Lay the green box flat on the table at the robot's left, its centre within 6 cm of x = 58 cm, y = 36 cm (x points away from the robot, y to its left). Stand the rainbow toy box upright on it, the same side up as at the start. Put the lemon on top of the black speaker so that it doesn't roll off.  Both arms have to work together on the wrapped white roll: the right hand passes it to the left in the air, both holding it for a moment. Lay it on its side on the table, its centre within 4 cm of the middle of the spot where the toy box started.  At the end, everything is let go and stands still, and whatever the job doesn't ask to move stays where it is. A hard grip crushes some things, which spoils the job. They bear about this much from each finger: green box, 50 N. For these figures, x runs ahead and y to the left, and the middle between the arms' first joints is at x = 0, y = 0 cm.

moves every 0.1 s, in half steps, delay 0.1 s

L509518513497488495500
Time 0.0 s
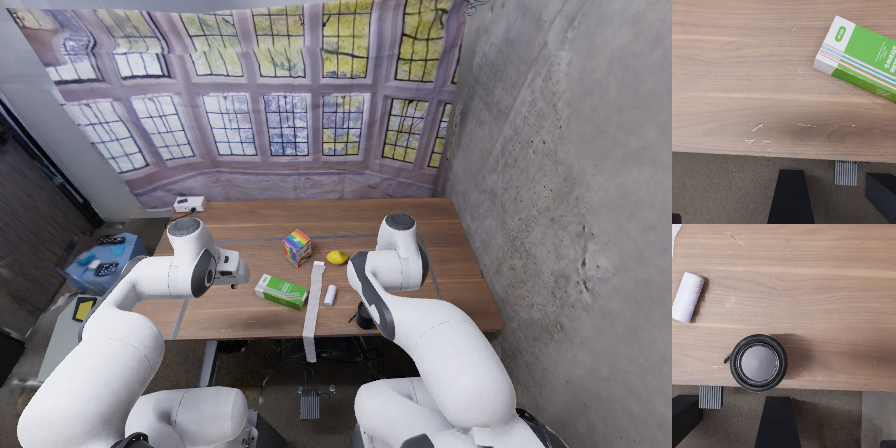C549 R539704367501600503600499508078e547620250 L414702360498600503600502507079e423620243

L521536526493476493500
L541568550487456485500
L556596571482442478500
L568622592479432474500
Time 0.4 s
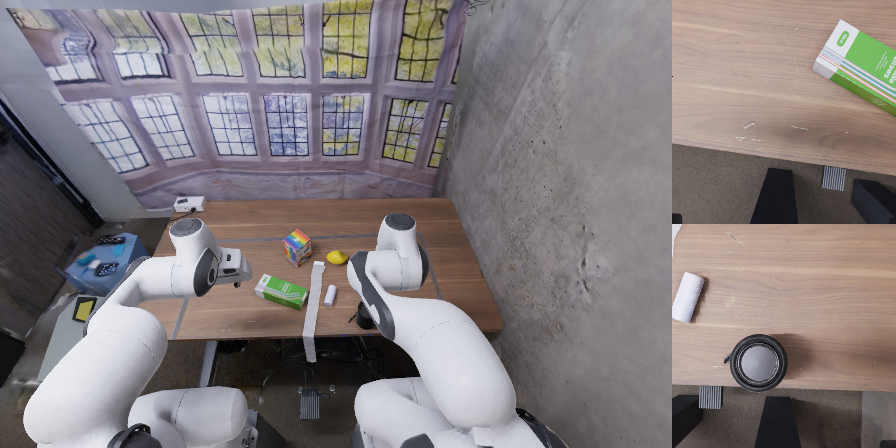C549 R539704367501600503600499508078e547620250 L416706362502600502598498521078e423619247

L573636605475424469500
L578644612477422465500
L580646615482420464500
L578642612486420463500
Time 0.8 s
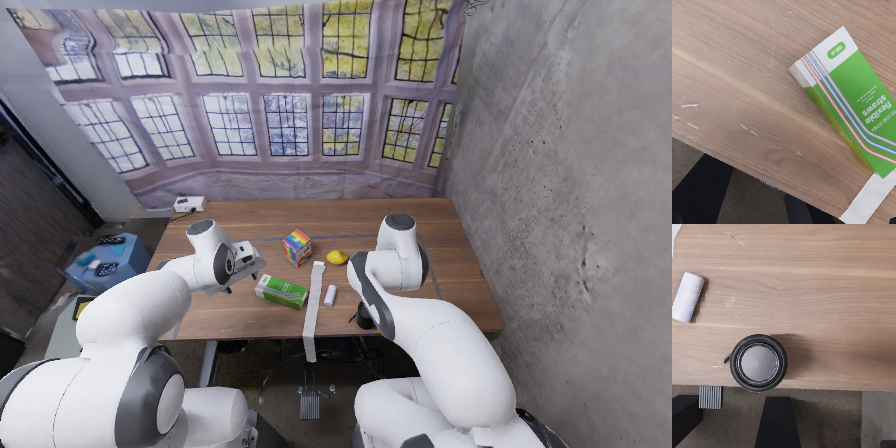C549 R539704367501600503600499508078e547620250 L427723374519598499582485556078e422614272

L577638607490420465500
L566620593493430470500
L558604581494440475500
L545578563497456482500
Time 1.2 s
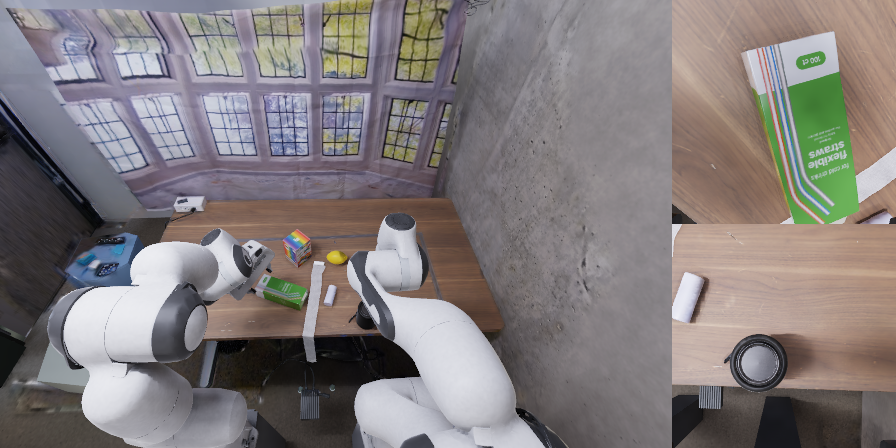C549 R539704367501600503600499508078e547620250 L437741388536593506551475583078e422616297

L533558550500466486500
L522536534501480492500
L512522521501490494500
L507512513
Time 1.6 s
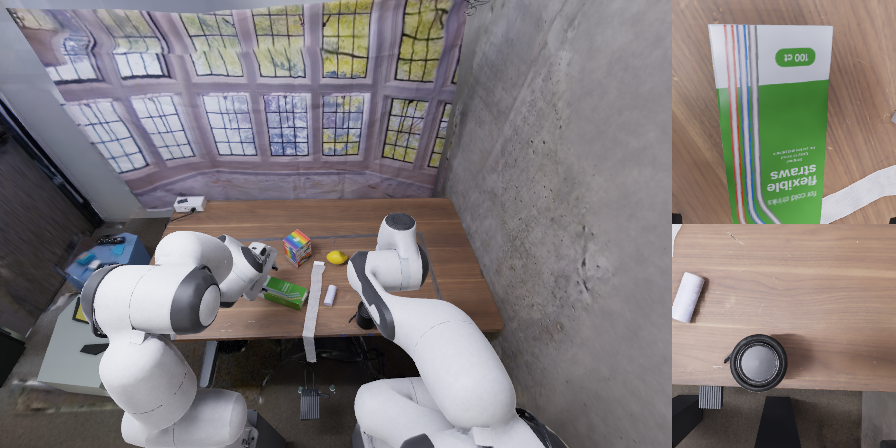C549 R539704367501600503600499508078e547620250 L441749394541591512534473590078e423620308

L506510508
L505510507
L505510507
L503512505
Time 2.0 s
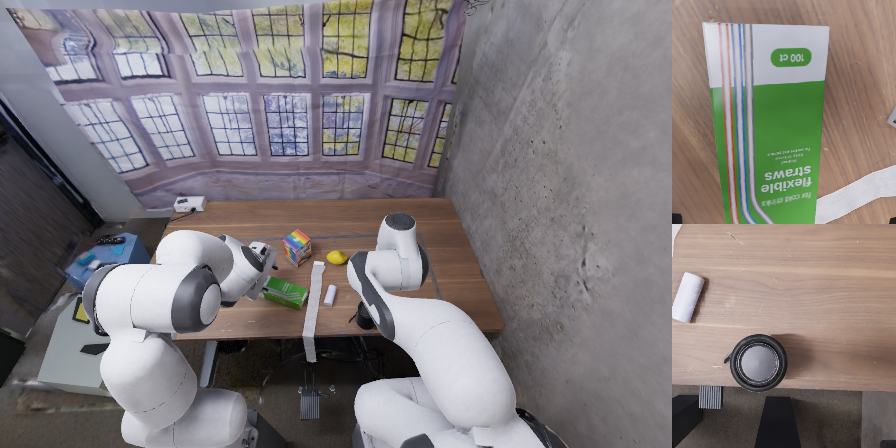C549 R539704367501600503600499508078e547620250 L441749395541590512533473590078e423620309

L503510505
L502508503
L502504503
hold
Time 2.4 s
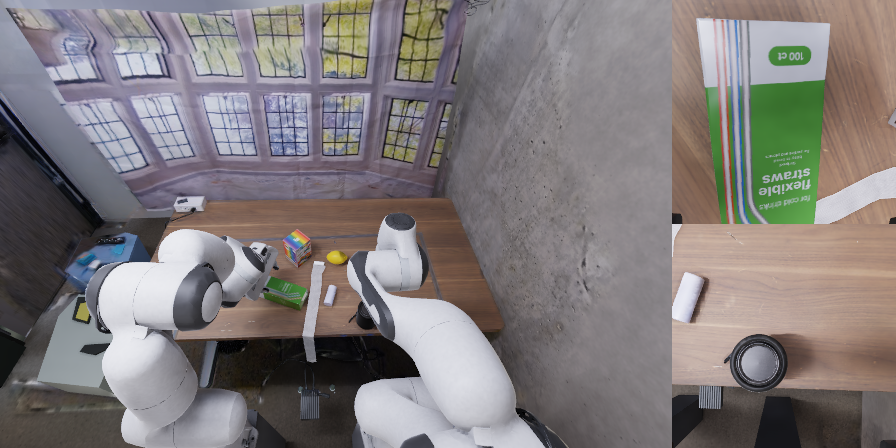C549 R539704367501600503600499508078e547620250 L442750395541590512533473590078e423621310

hold
hold
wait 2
R492512520500490500500 L505522489503500500500
R485526538500478500500 L512546482506500498500
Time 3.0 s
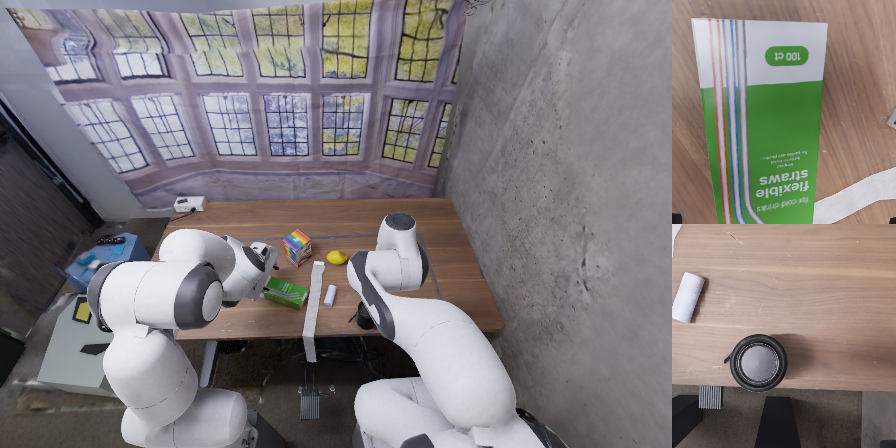C549 R539704367501600503600499508078e547620251 L442750396542590513533472590078e423621311

R471548573498460501500 L516568474507502500500
R459572601494446499500 L515584470506504501500
R449594628492434499500 L507582475
R446608647489428498500 L501576487
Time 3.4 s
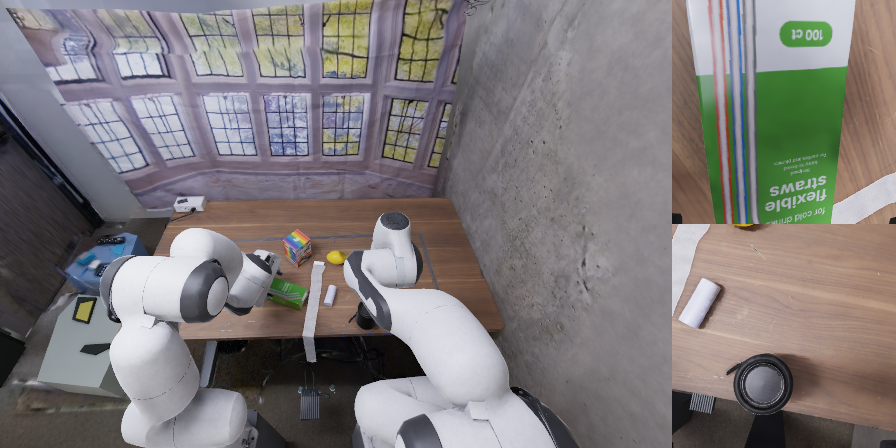C549 R535707374500600507596498527078e547617259 L445759393542589517533467589078e424624316

R445616660489424498500 L500556507
R446618664488422497500 L503538525
R446616664490422497500 L507522537
R443614664492422499500 L510512542
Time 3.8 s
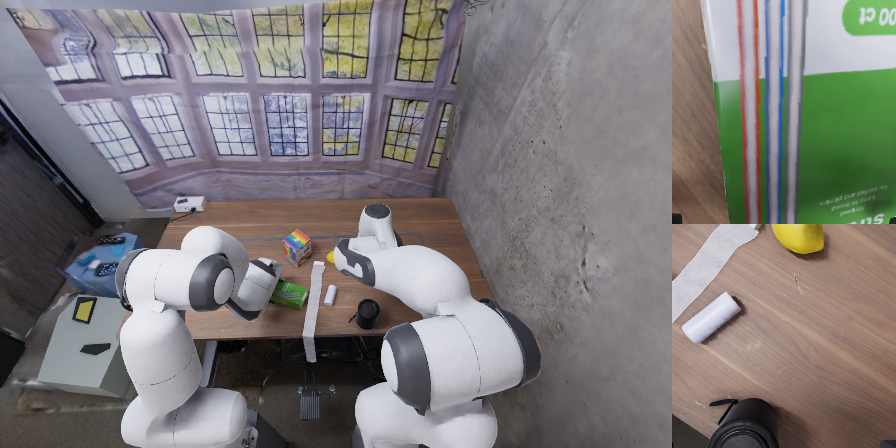C549 R528721394499600504578498562078e545614288 L446767392542589516534468589078e424628323

R440612661493422497500 L509508540497498500500
R439610659494424499500 L510508537494500502500
R439608655494426499500 L509510530485500506500
R438606650496428501500 L507510524477500509500
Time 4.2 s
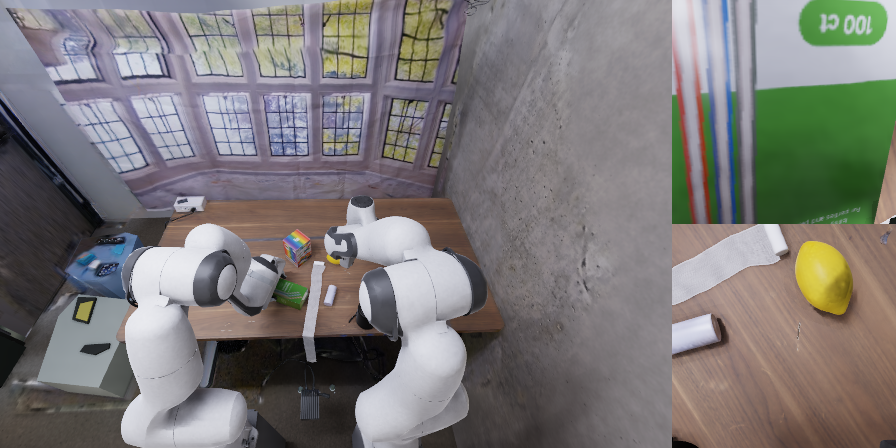C549 R520735415500600502547498589078e538620316 L447768397542589516533469589078e424630326

R445596633496438501500 L507512520473500510500
R455584616496446501500 L506512518470500509500
R471564587496462501500 L503512515470500509500
R484546563496472501500 L501512512470500509500
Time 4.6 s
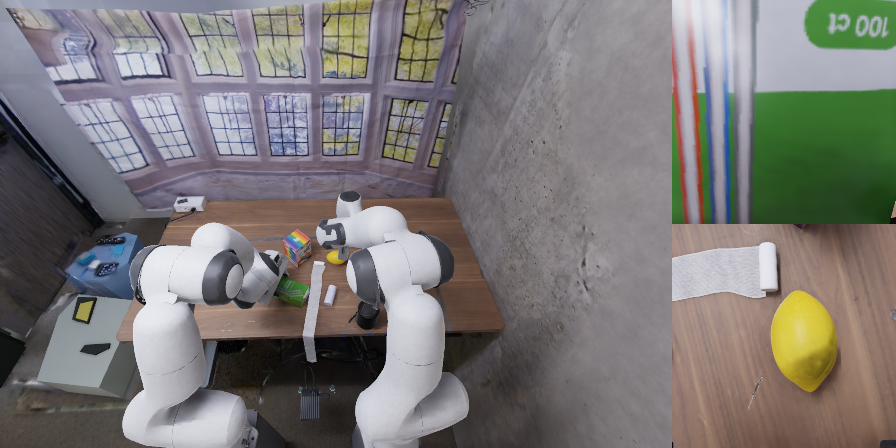C549 R512747433500600501517499599078e534632334 L448769400538592505534480592078e427632328

R494528539496484498500 L500512510469500512500
R498516521496490498500 L497512507469500512500
R500510510496494498500 L496510505475500510500
R502510506496494498500 L495508503484502509500
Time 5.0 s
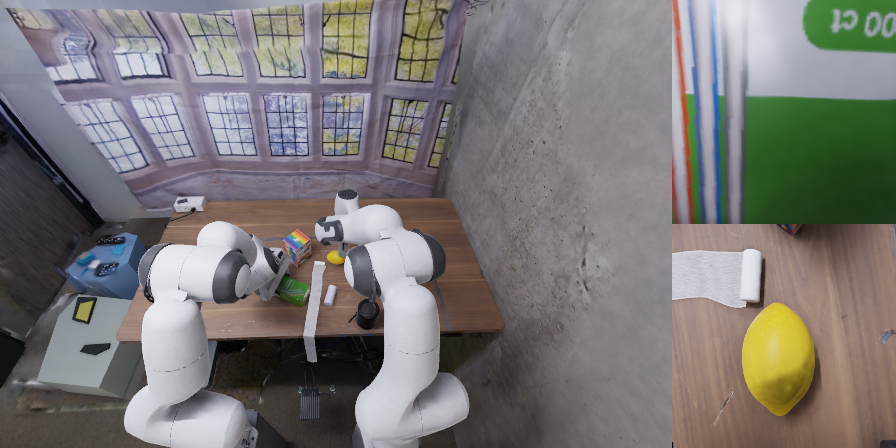C549 R510750438499600501509499600078e533637339 L449771401535594494534494594078e429634330

R503512505496496498500 L494504502490502507500
R503512505 L492502499492502506500
R503512505 L493500497492500506500
R502512506 L492498499492500506500
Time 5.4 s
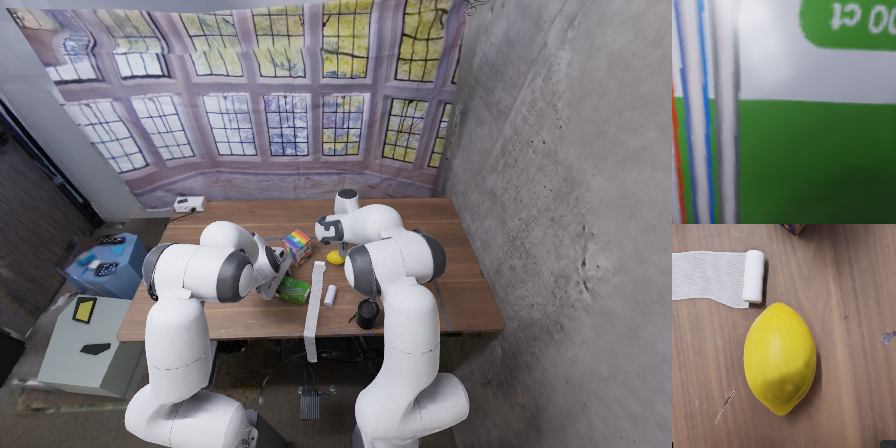C549 R510750438499600500508500600078e534637340 L449772402534594491535497594078e430635331

R501508504 L494498499493500505495
R500504503 L496500498497500502495
L499502498498500501494
L499502498500500500494
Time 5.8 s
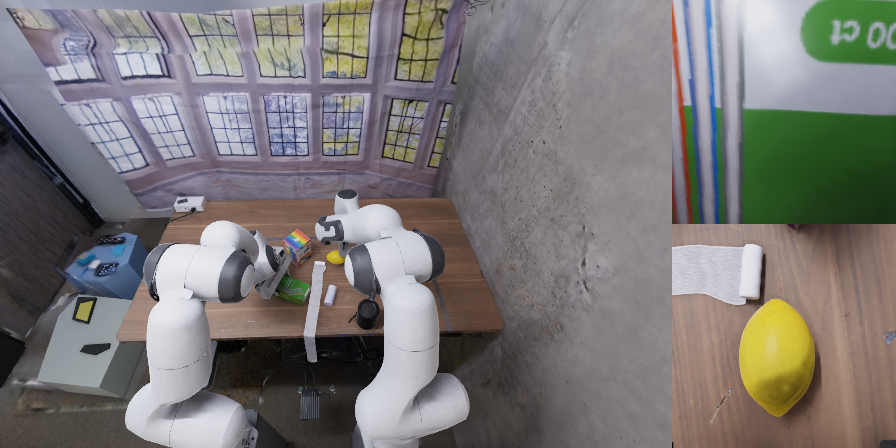C549 R511752439500600499507501600078e534638341 L449771402532594488535500594073e431635331

R499496498 L499500498500500500494
L499500498500500500494
L499500498500500500495
L499500498500500500495
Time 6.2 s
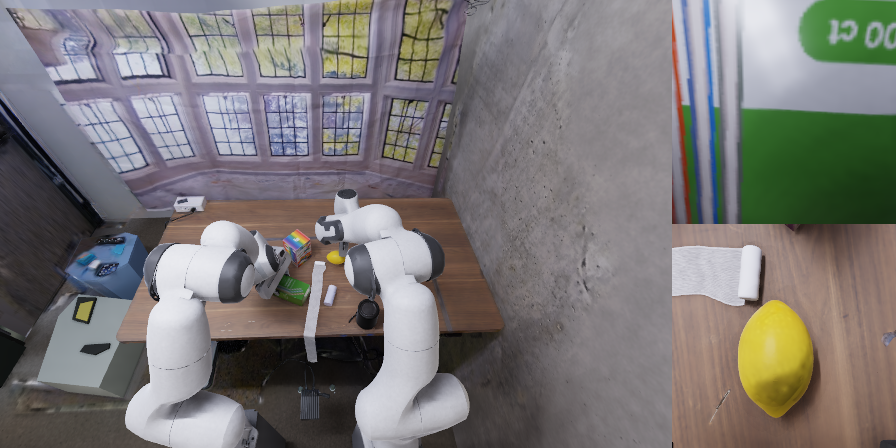C549 R510752439500600500507501600078e534638341 L449771402532594488535500594070e431635331

L499500498500500500507
hold
hold
hold
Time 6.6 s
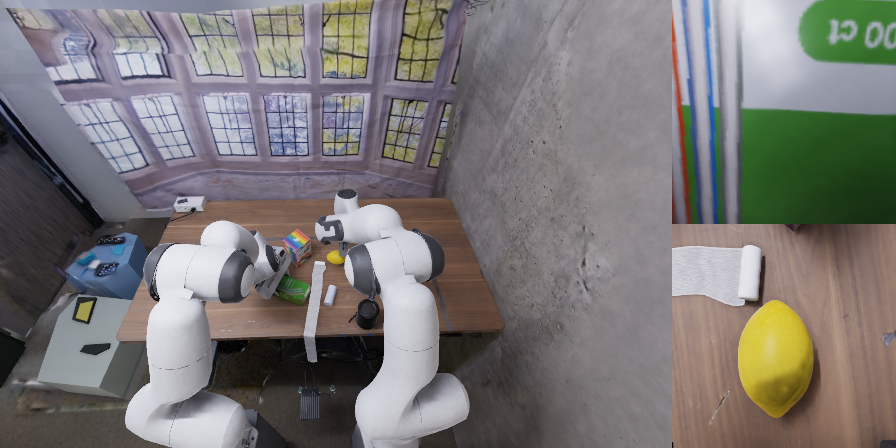C549 R510751439500600500507501600078e533638341 L449771402532594488535500594070e431635331

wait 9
R488518497 L493474500
R475536496 L487448502
R464558494500498500500 L454432511
R456578497 L426418524
R460586502 L388426536
R469586508 L359440544
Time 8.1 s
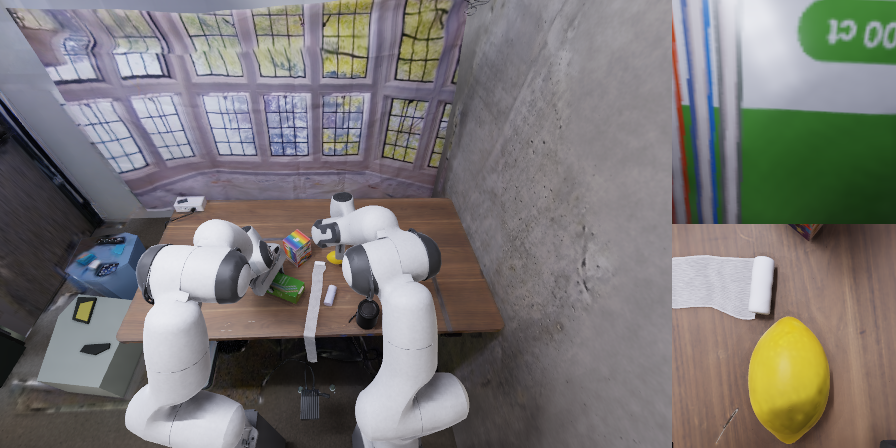C549 R506756437500600498505502600078e532640342 L441766403530594487535502594070e428633329

R479580512 L342456551
R486574518 L338468555502504496500
R490570520 L341476560502504496500
R492568523 L346484566502504496500
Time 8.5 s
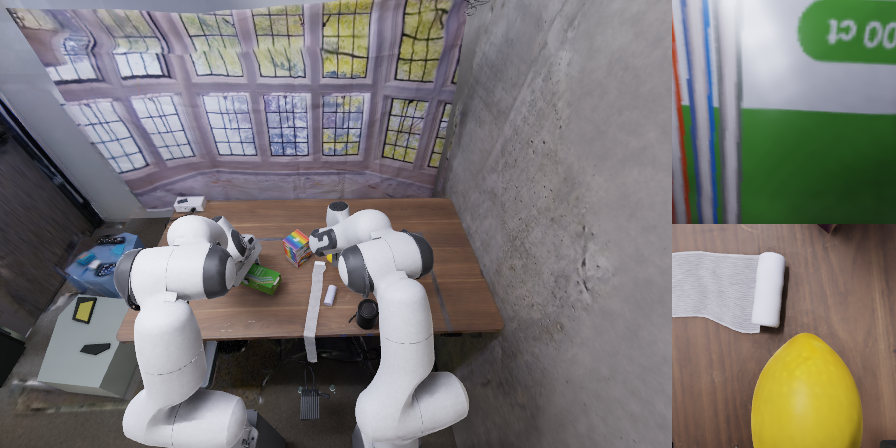C549 R503766435500600497505503600078e530644346 L416760409531594488533502594070e420633329

R490564524 L356494566502506496500
R490558524 L363502566503506498500
R492546523 L396518557503506498500
R492534523 L426532551503506498500
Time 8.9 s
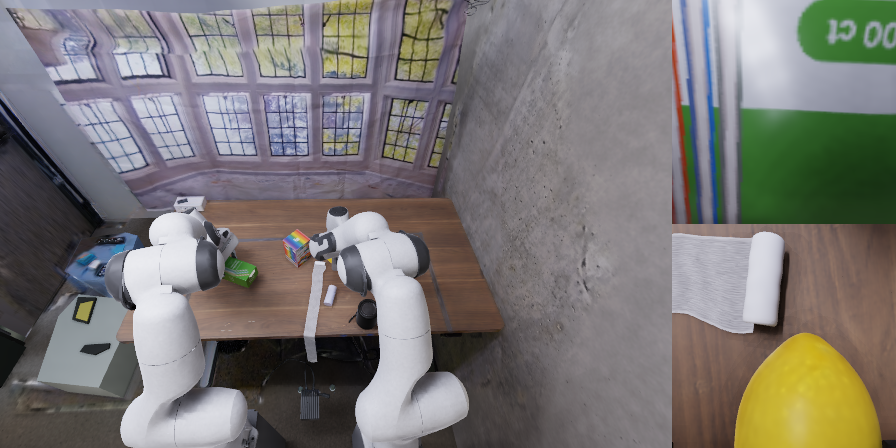C549 R503772435500600497505503600078e529648348 L392758415531594488532501595070e412637334

R492524523 L464542538502506496500
R492518520504502499500 L489546530502506496500
R492518520504502499500 L503538525503506498500
R494520519 L509528523505506497500
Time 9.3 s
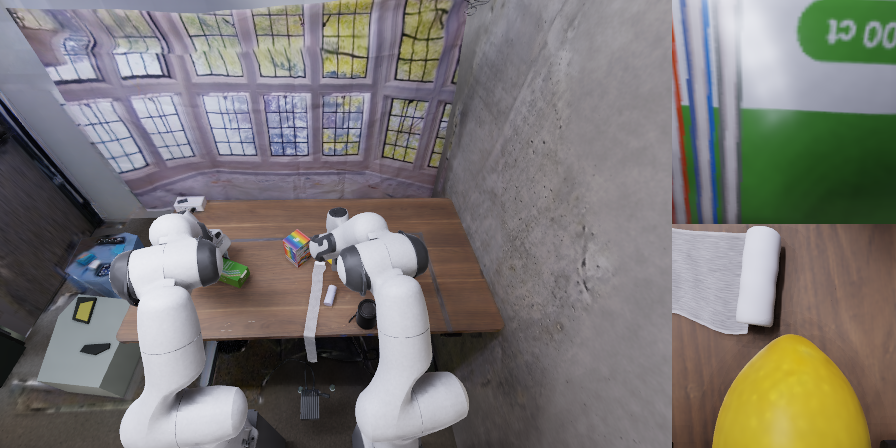C549 R503773436500600497505503600078e529649349 L384765418531594486533503594070e409643339

R494520516504502499495 L509518526508504497500
R497516512504502499495 L509514526508504497500
R499510508503502500494 L507514527509504496500
R502502503502500499494 L506518525509502496500
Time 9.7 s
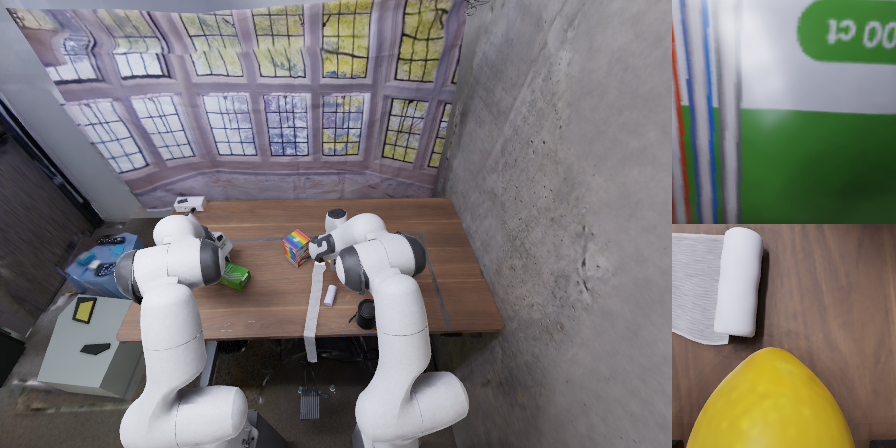C549 R502776438500600499506501600071e529651350 L384769417531594484534504594070e409646341

R504496502500500500495 L506512525509502496500
R503494500500500500494 L506506525509502496500
R502494499500500500494 L507502527509502496500
R502496496500500500494 L507502527509502496500
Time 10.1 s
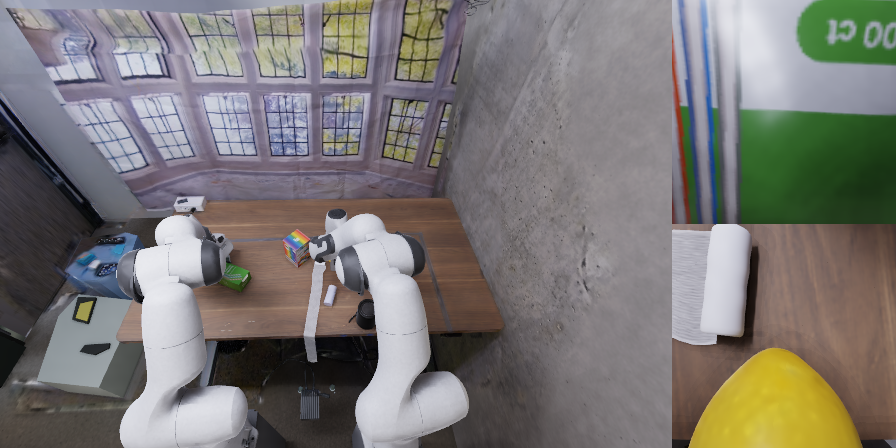C549 R502776439500600500506500600059e528652351 L384771417531594484534505594070e409647342

R501496494500500500494 L507502527509502496514
R501496494500500500495 L506502525509502496508
R501496494500500500495 L506502523509500496506
R501496494500500500507 L503502515508498497500
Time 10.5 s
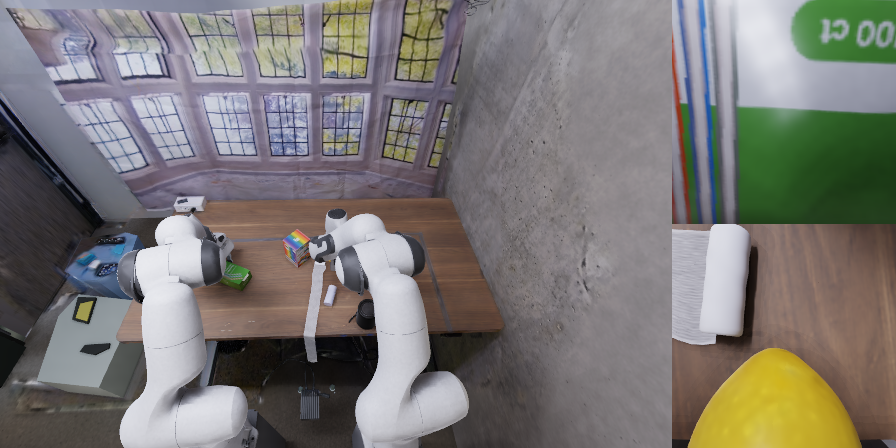C549 R502776439500600500506500600057e528652351 L385771419531594485536503593076e408648342

R501496494 L501500509
R501496494
R501496494
R502496496
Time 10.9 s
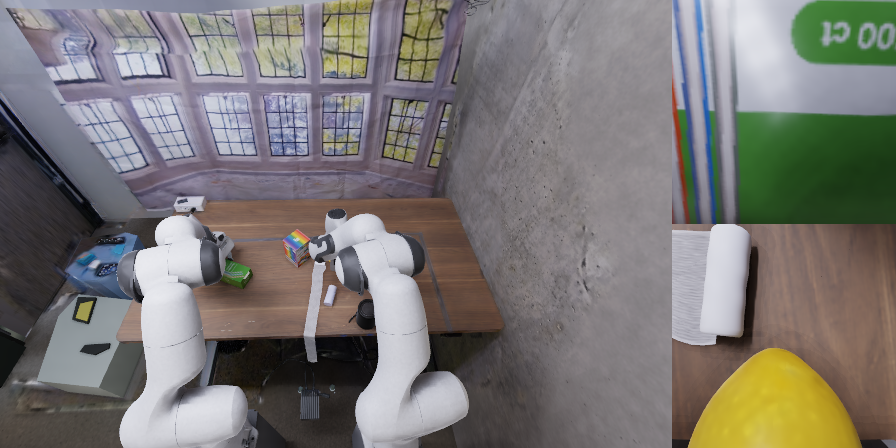C549 R502776439500600500506500600057e528652351 L385771421532594488535500594076e408648342

R502496496 L502492499
R501496494 L502486499
R501496494 L502478499
R501498494 L500472497
L502468496
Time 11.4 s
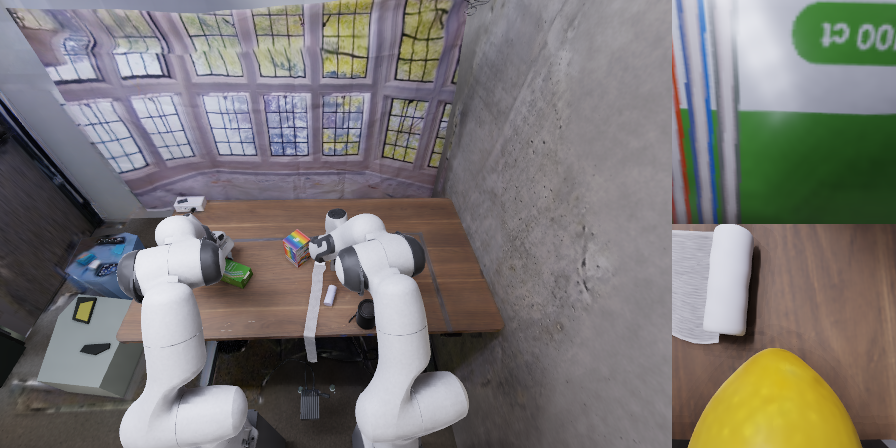C549 R502776438500600500506500600057e528652351 L385771421532594489535499594076e408648342

L503462493
L503464490
L503468488
L504474485
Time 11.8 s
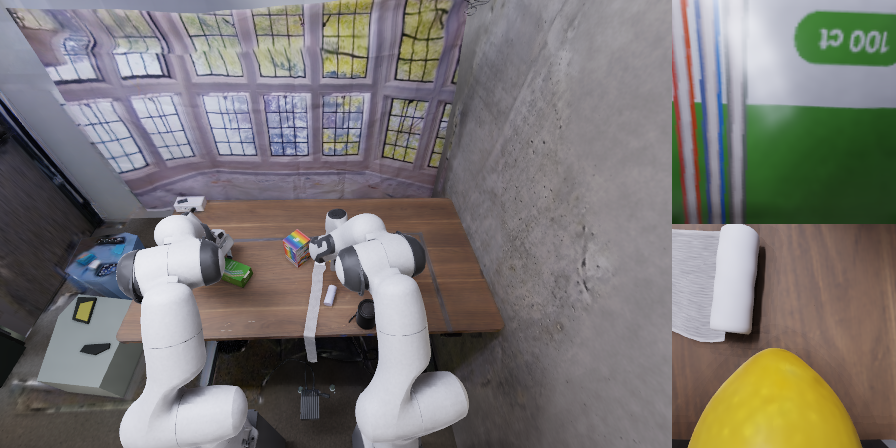C549 R502776438500600500506500600057e528651350 L385769423532594490535498594076e408648342

L504478482
L503482483
L500486483
L498492484
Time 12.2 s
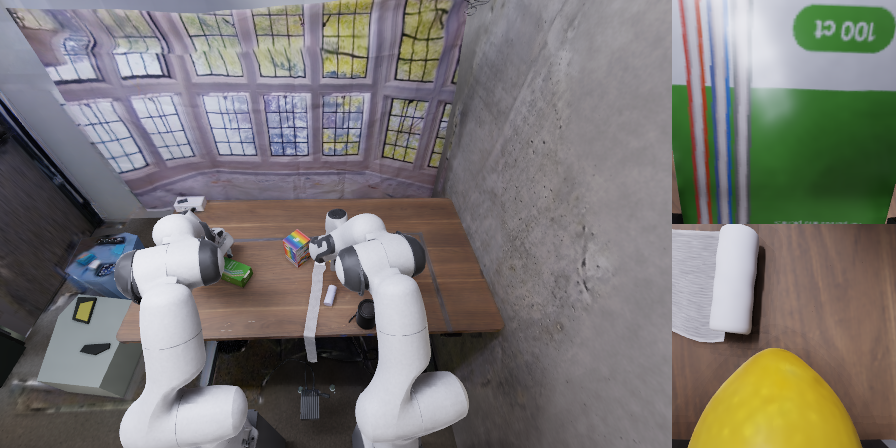C549 R502776438500600500506500600057e528651350 L385767422533594490535498594076e408647341

L499498488
L500502493
L500504497
hold
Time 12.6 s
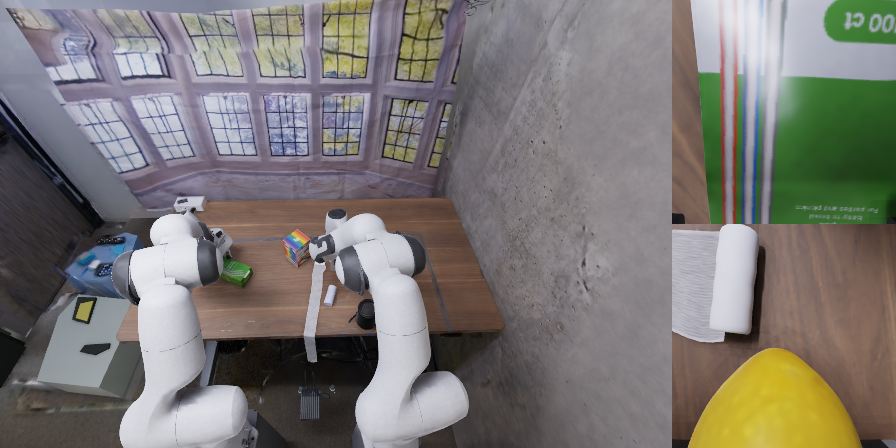C549 R502776438500600500506500600057e528651350 L385766420533594489534499594076e408645340

hold
hold
L498502504
L497502502
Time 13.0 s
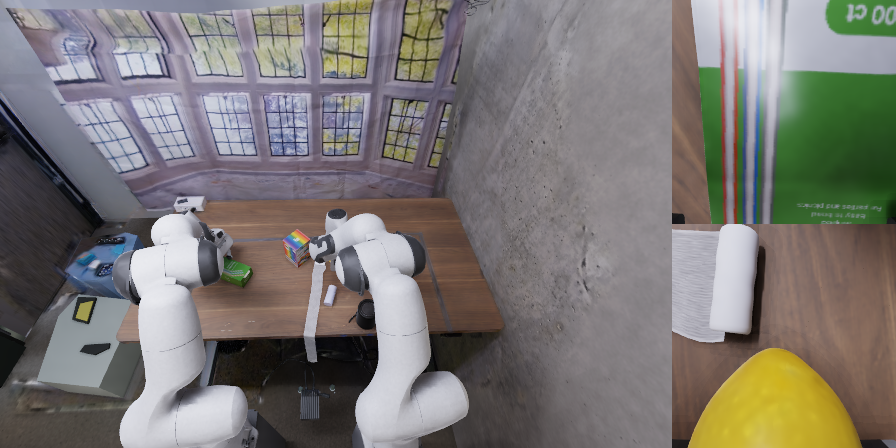C549 R502776438500600500506500600057e528651350 L385766420532594488535500594076e409645340

L497502502
L498502504
L498502504
L500502503
R502476499 L508476504
R504452495 L515450507
R513426481500492500500 L550426511502506503500
R524406461497484500500 L584410514502512506500
R544396424494466499500 L623406510503516508495
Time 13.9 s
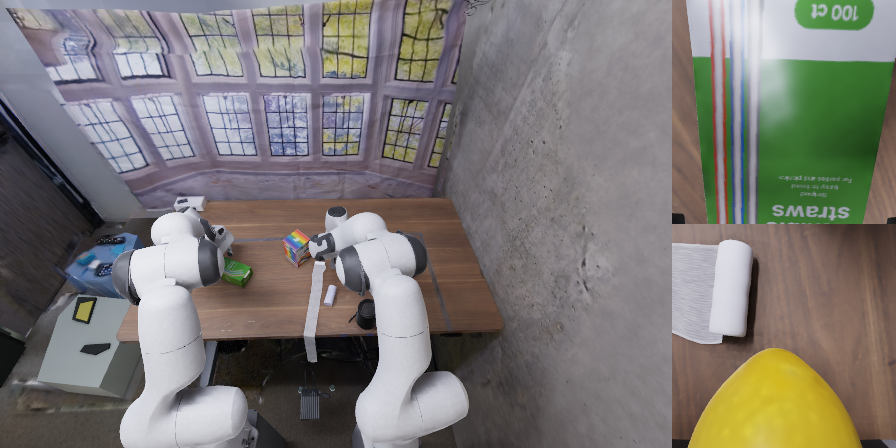C549 R502771439500600502505498600057e529648348 L388761422530595489536500593076e411643338

R562394394494452499500 L648410507501518509495
R576394372494444499500 L658416505503520508494
R581396359496440498500 L658420505503520508494
R582398353498438497500 L654426505504520509494
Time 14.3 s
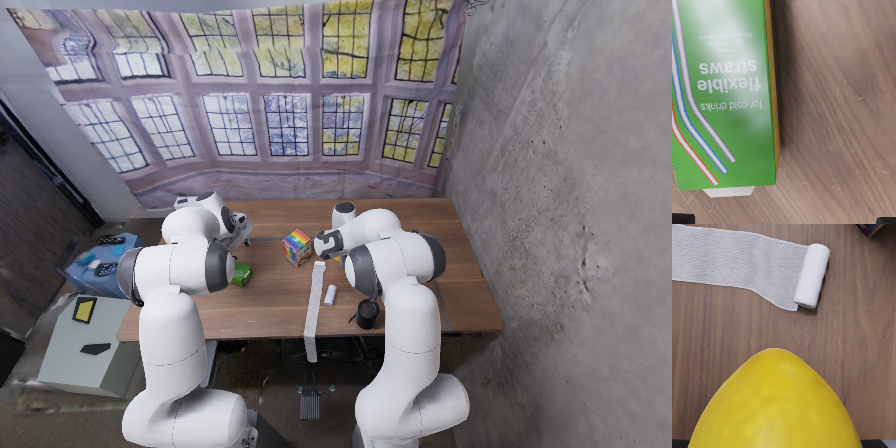C549 R510757428499600501485499599057e535635337 L410747427523597488545500589066e419636333

R580398354498436497500 L651430508504520509494
R577402356500436497500 L652440509504520509494
R575404360499438498500 L654446513506520508494
R564416376499448498500 L656458519506520508494
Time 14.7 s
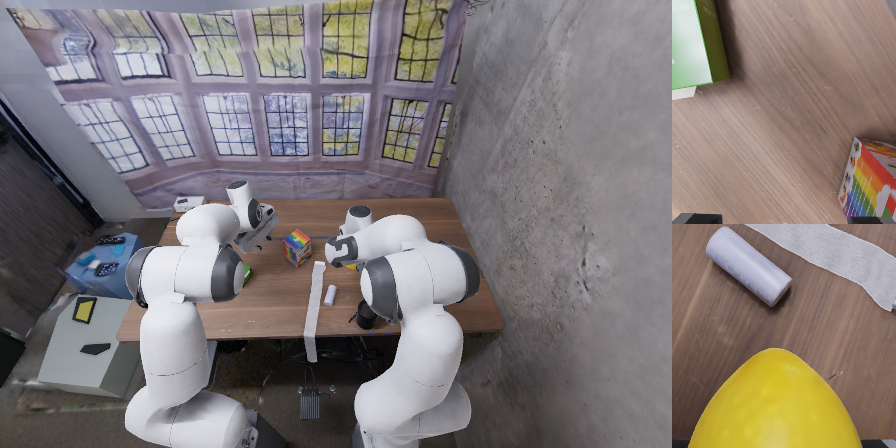C549 R521743411500600501456499590057e541622319 L434737429516598489554500584049e427632328

R554426390497456500500 L658468525506520508494
R535444416498466501500 L646480528505518507494
R524458434497474502500 L633494530505516507500
R513476456497482502500 L600506529502512506495
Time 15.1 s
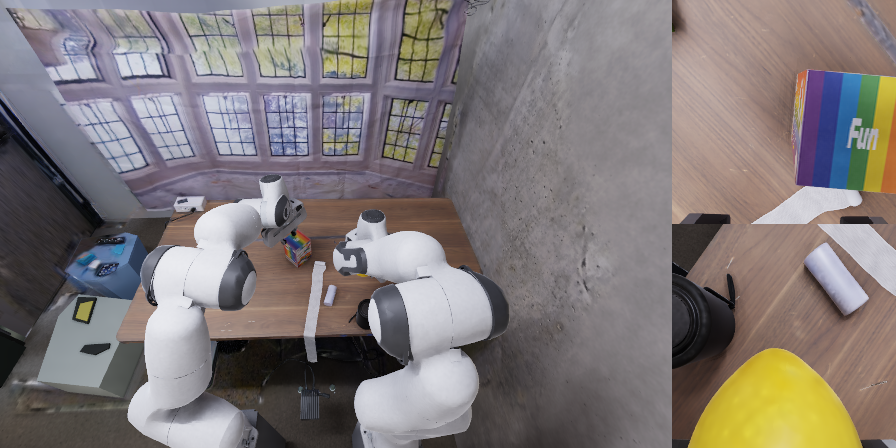C549 R529733397501600501438499579057e542615301 L459731430511599493563499578041e434632326

R507488473497490502500 L574516528499510506495
R504494482495494503500 L540518525498506504500
R503496488495494503500 L517514520
R503496490495494503500 L504510517
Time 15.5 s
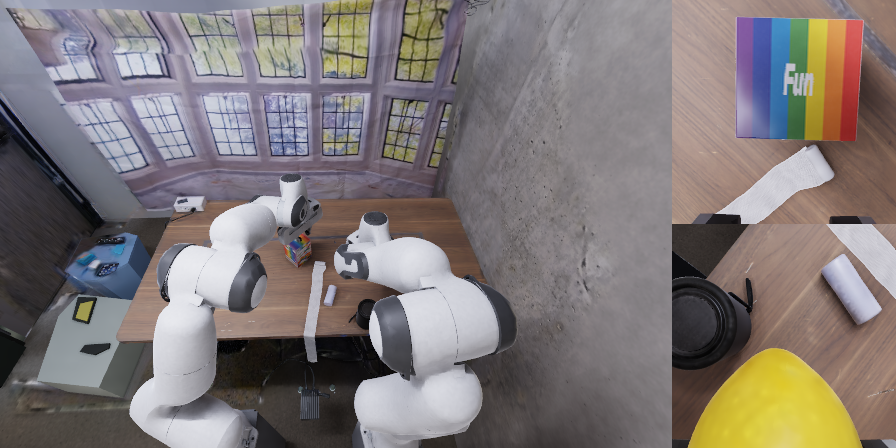C549 R530731394501600502435499576057e542614296 L470731433507600495567499574033e439634328

R503496490497496502500 L501506512
R503494493 L500506510
R501494494 L500506510
R499494496 L500506510
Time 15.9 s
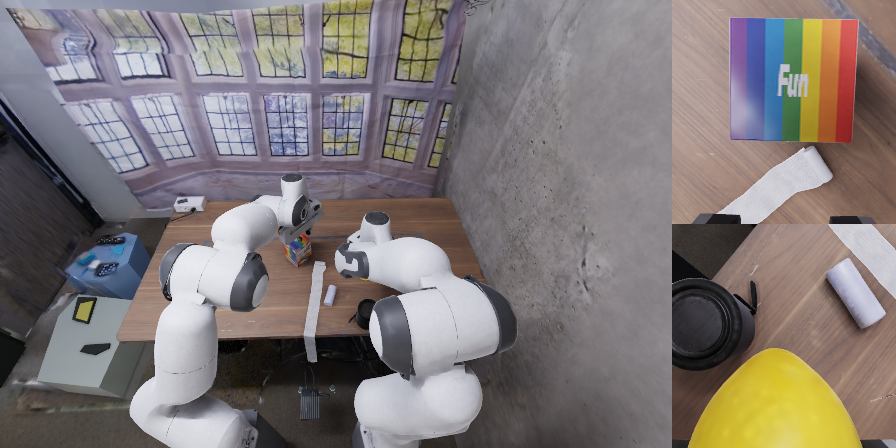C549 R531732393500600500434500575057e542614296 L471732433507600494567500574033e439635329

R498496497 L501506509
R498498497 L503504505
L503502500
hold
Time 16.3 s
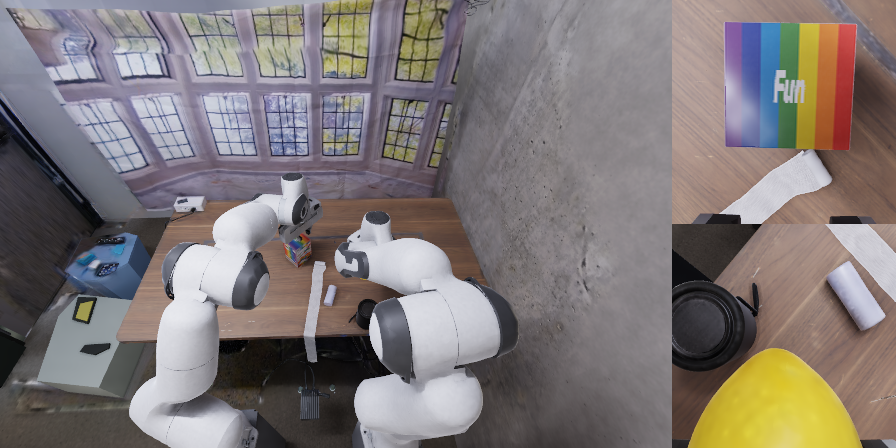C549 R531731393500600500433500575057e542614295 L471733435507599493567501574033e439637330

L500498497
L500496497
L500496497
L500496497
L499498496
L498498497
L498498497
L498498497
L501520494
L504542492500502500500
L507564493
L508582494502504499500
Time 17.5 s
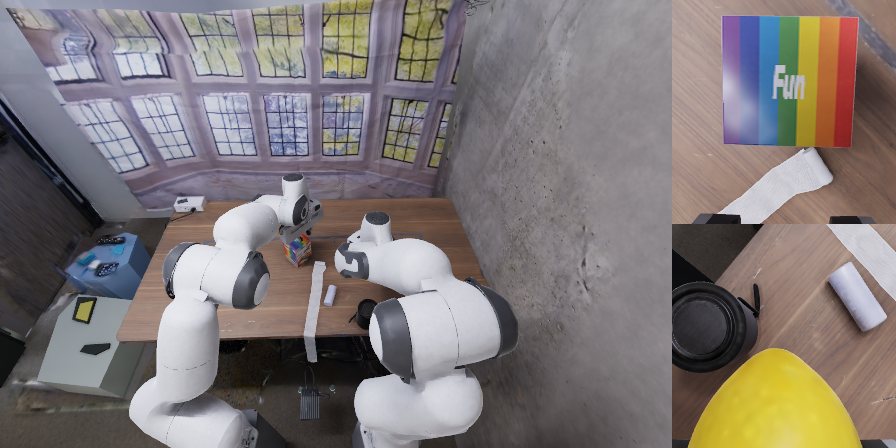C549 R531731393500600500433500575057e542614295 L471734434507599492567501574033e439637331

L507586500
L505584504
L502576506
L500570507
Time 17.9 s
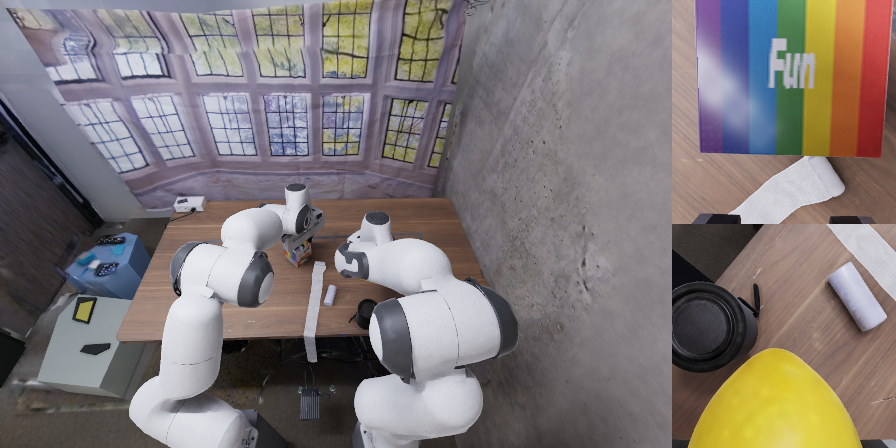C549 R531731393500600500433500575057e542614295 L472745433506599491567502574033e441641334

L497566507505504497500
L497564510505504497500
L490548514505504497500
L487532519504504495500
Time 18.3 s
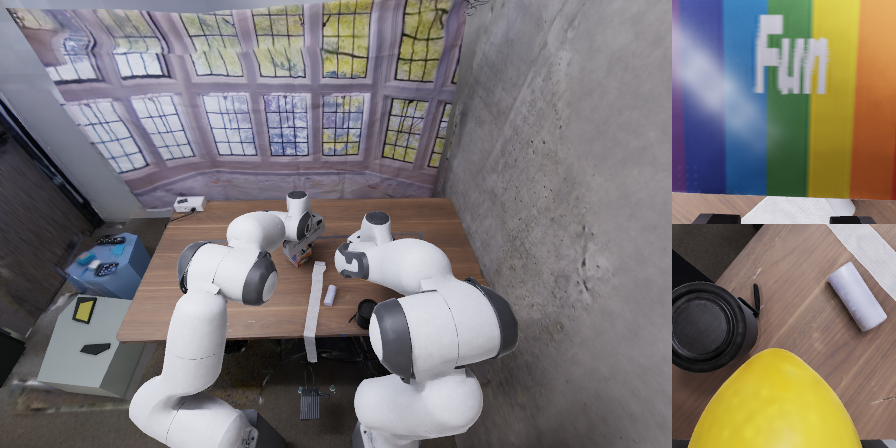C549 R531731393500600500433500575057e542614295 L472754433506599491567503574033e441644337

L483514524504502495500
L484502529504502495500
L487496529504502495500
L490494527502504496500
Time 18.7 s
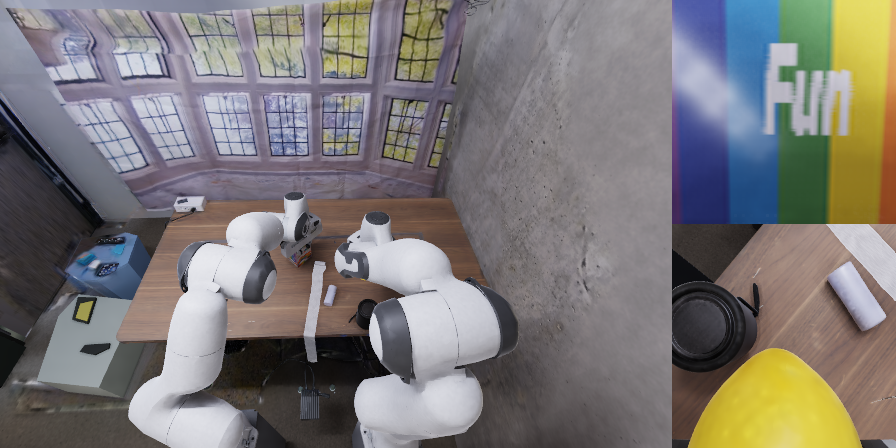C549 R531731393500600500433500575057e542614295 L469755435506599492567502574033e441645338

L492492523
L494490519
L496486518
L496484515
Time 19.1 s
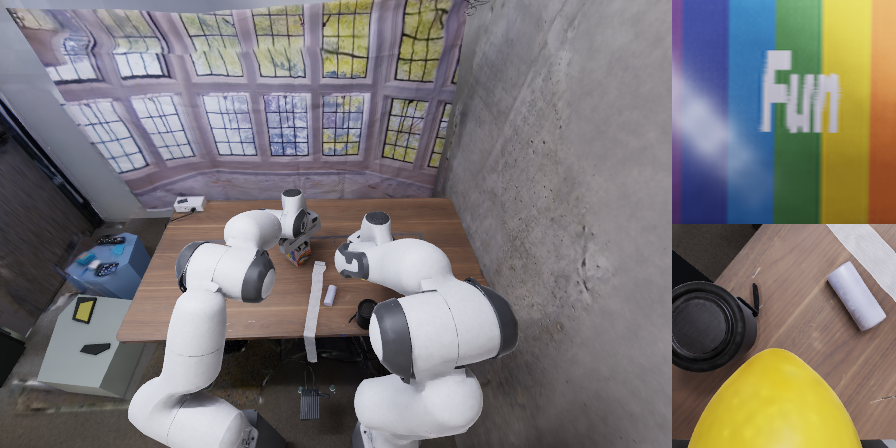C549 R531731393500600500434500575057e542614295 L467753437506599492567502574033e440645338

L495482513
L494480512
L494476509
L493474507
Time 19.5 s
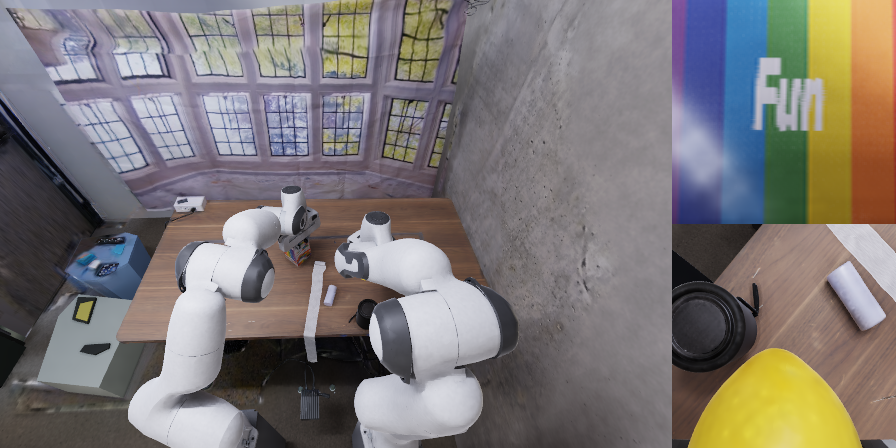C549 R531731393500600500434500575057e542614295 L467751438507599492567501574033e439645338

L500480500509504506500
L505486494518504514500
L509498489524504523500
L512508482529502526500
